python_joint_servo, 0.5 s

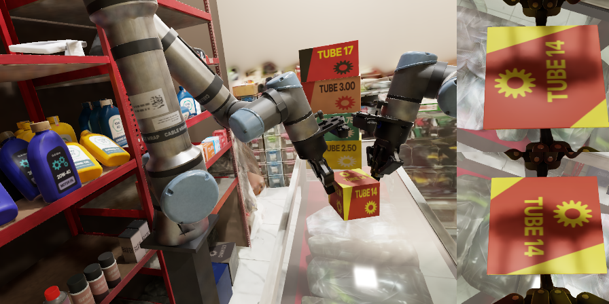R joints -20 -78 -151 -26 102 -39, 184 -105 72, -11 31 -94, 94 34 0, 0. L joints -136 -84 -148 -21 83 23, 142 5 69, 11 -30 -95, -94 -35 0, 0. Camera -561 1 405, 89 35 -28, 32 -94 -15
right.servo_j([-0.343, -1.355, -2.641, -0.462, 1.783, -0.674])
right.gripper.move(0.000)
left.servo_j([-2.367, -1.469, -2.582, -0.360, 1.442, 0.396])
left.gripper.move(0.000)

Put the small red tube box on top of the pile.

right.servo_j([-0.339, -1.303, -2.617, -0.536, 1.784, -0.671])
left.servo_j([-2.368, -1.423, -2.557, -0.426, 1.441, 0.395])
